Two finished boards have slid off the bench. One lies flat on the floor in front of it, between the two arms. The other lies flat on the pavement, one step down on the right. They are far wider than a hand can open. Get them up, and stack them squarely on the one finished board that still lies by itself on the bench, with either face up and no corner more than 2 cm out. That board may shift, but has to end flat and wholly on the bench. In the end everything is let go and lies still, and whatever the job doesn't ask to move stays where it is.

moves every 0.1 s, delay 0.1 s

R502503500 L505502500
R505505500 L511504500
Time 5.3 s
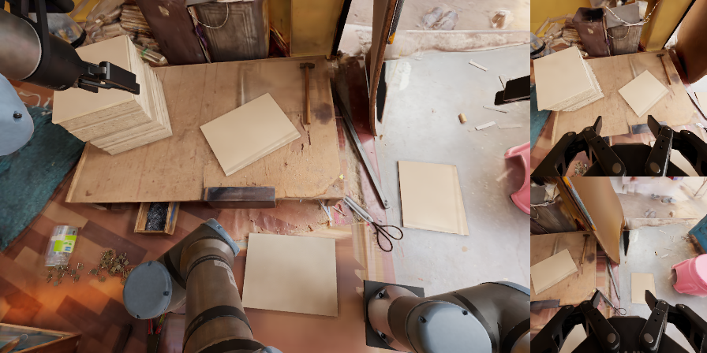C567 R598582313504587549600501490087 L418584333504588547599502487088

R512514501498500502500 L527511499499500499500
R518521501497500503500 L541517498
R528533502495500504500 L564526497497501498500
R536542503494499505500 L582534496497501498500
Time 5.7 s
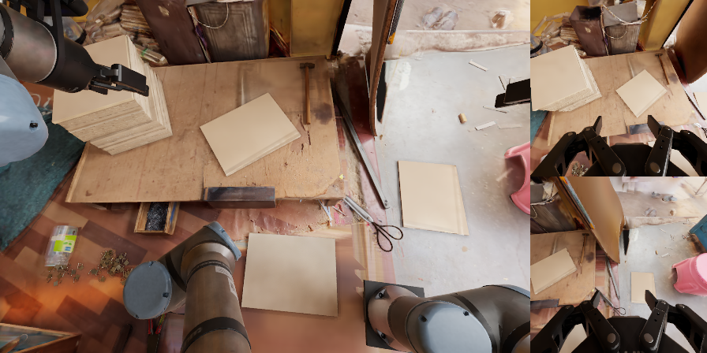C567 R600585313503587548600502490087 L423586333505589546599501487088

R543548503494499506500 L596539496496502498500
R547553503493499506500 L604543495496502497500
R549555503493499507500 L609545495496502497500
R549556503493499507500 L611546494495501497500
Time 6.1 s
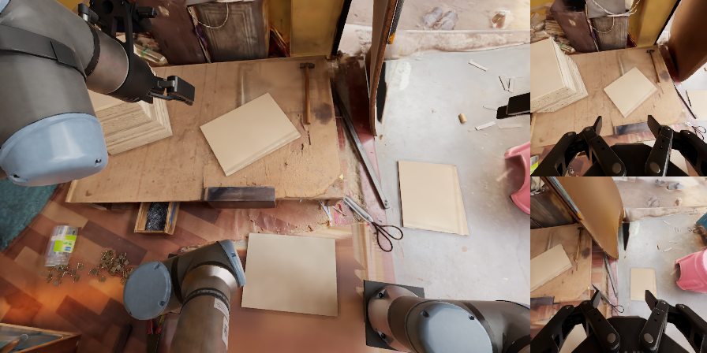C567 R609596314499590544599506491087 L444594333507590543599499486088

R550557503493500507500 L613546494495501497500
R550557503493500507500 L613547493495501497500
R550557503493500507500 L614547493496501497500
R550557503493499507500 L614547493496502497500
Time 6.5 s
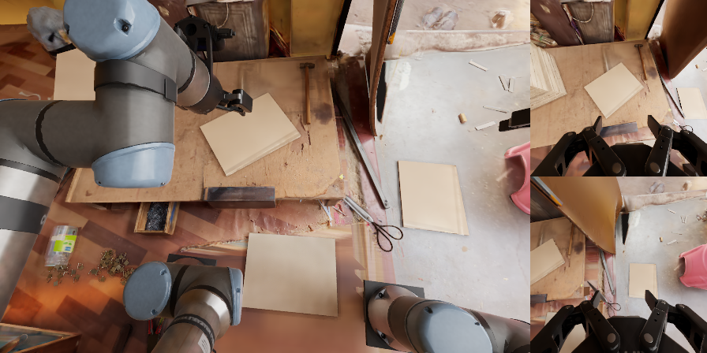C567 R621609315493592538599511491087 L471605332510591539599496485088

R550557503493499507500 L614547493496502497500
R550557502493499507500 L614547493496502497500
R550556503493499507500 L614546494496502497500
R550556503493499507500 L614546494496501497500
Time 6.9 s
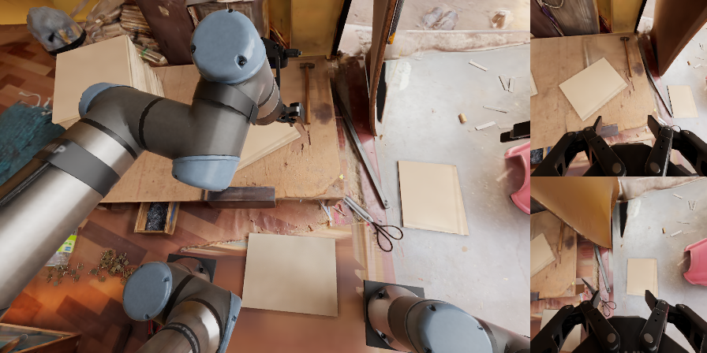C567 R633623316488594532598516490087 L498617331513592536598492483088

R550556503493500507500 L614547494496501497500
R551556503493500507500 L614547494495501497500
R550556503493500507500 L614547494495501497500
R549555503493499507500 L613548494495502497500
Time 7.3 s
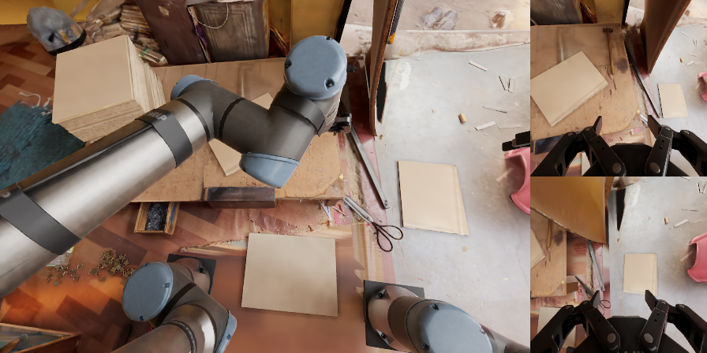C567 R645636317482595526597521490087 L525628331516593532598489483088

R547553503493499506500 L613549494496502497500
R546551503493499506500 L613550494496502497500
R543549503493499506500 L612551494496502497500
R541546502494500506500 L611552494496501497500
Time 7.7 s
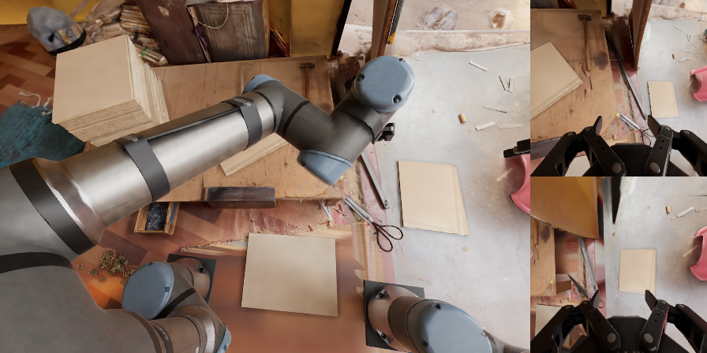C567 R656649318477595520596525489087 L552639330519594528597486482088

R538544502494500505500 L611554494496501497500
R537541502495500505500 L610555494495501497500
R535540502495500505500 L610556494495501497500
R535539502495499505500 L610556494495502497500
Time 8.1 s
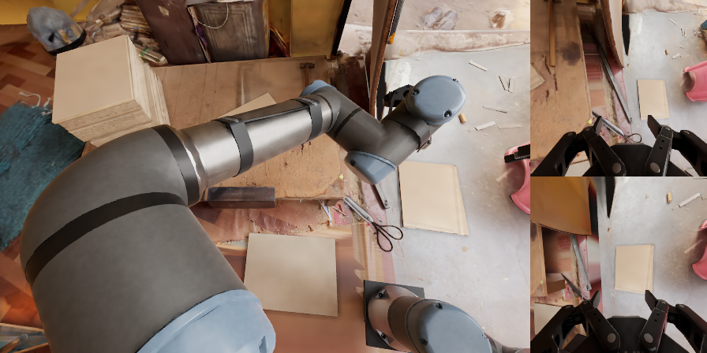C567 R665660319473595515595529488087 L578651329521595525597483481088

R534539502495499505500 L610556494495502497500
R534539502495499505500 L609557494496502497500
R534539502495500505500 L609557494496502497500
R534540502495500504500 L608558493496501497500
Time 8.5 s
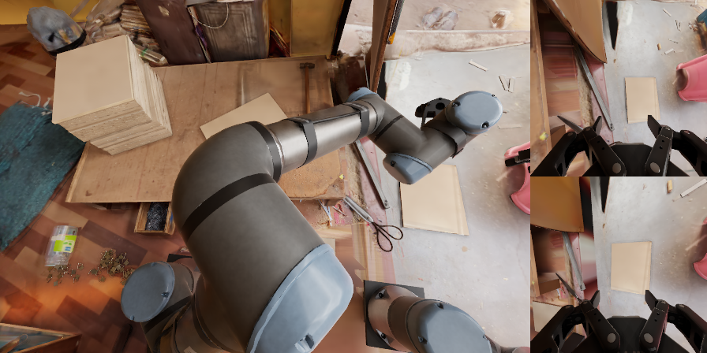C567 R673669319469594511594532487087 L605664328524595521596480481088

R533548502495500504500 L602565493496501497500
R531556501495500504500 L597573493496501498500
R527572501496500503500 L581586494496501498500
R523585500497500503500 L568597495497501499500
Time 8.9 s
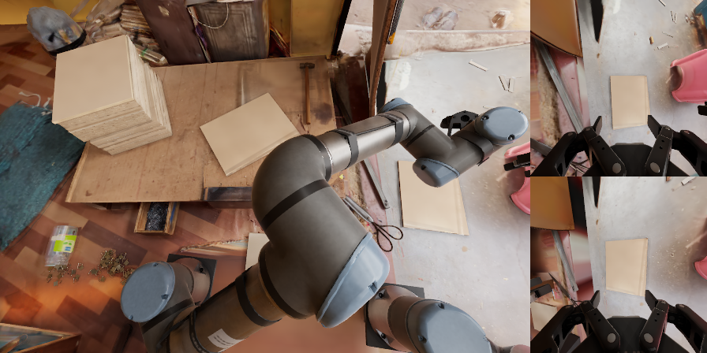C567 R681680320466594507593535486087 L630679328526595518595477480088

R517598500 L546607496
R511608500 L529614497
R505611500 L515615498
R500611500 L505613499
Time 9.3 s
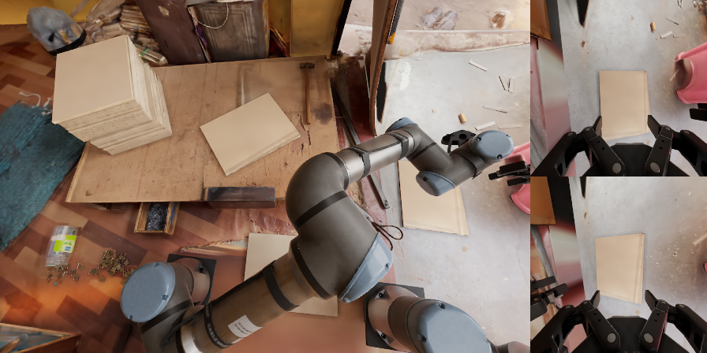C567 R685702320464593505592536485087 L643703327527595516595476480088

R496603500 L498604499
R493594500 L494595500
R491579500 L493579500
R491567501 L492567501
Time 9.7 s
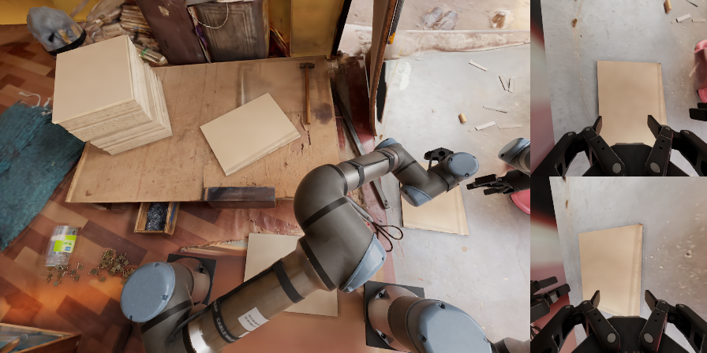C567 R685727320464593505592537485087 L643729327527595515595476480088

R493550501 L494550501
R494537501 L495537501
R497523501 L497524501
R498514501 L498515500
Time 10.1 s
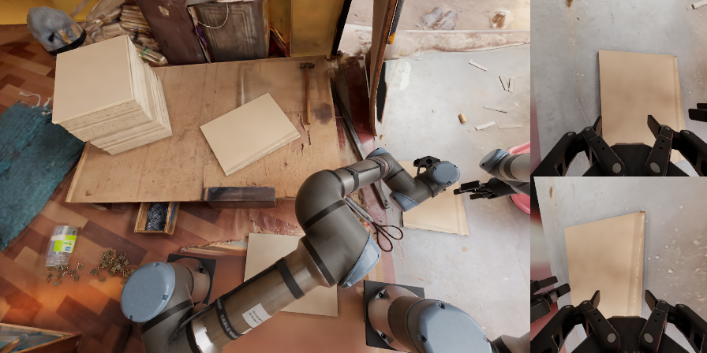C567 R683740320464593505592537485087 L642742327527595515595476480088

R499508501 L499508500
R499504501 L500505500
R499502501 L500503500
hold
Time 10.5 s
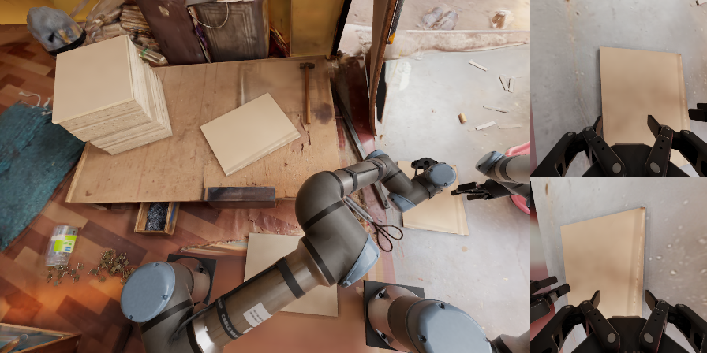C567 R683743320464593505592537485087 L641744327527595515595476480088

hold
hold
hold
hold
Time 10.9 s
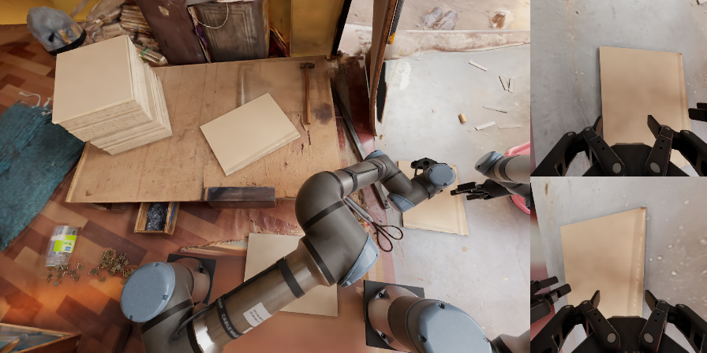C567 R683743321464593505592537485087 L641745327527595515595476480088

hold
R500501501 L500501501
R500502502 L499503501
R499503503 L499505501
R499504504 L499507502
R499509503 L499511501
R500514502 L500516501
R500515501 L500516500
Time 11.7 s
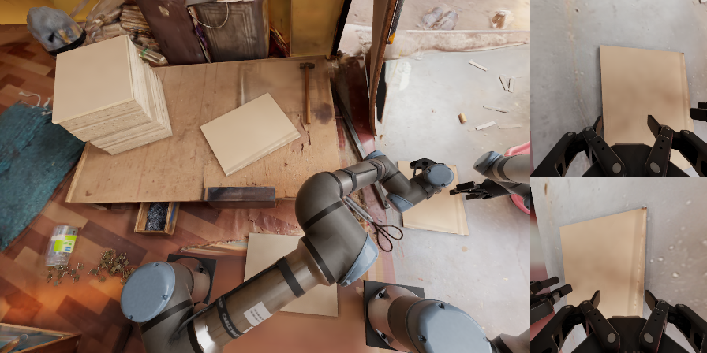C567 R683744321464593505592537485087 L641746327527595515595476480087

R500515501 L500515500
R500511501 L501511500
R500508501 L501508500
R498505501 L502505500
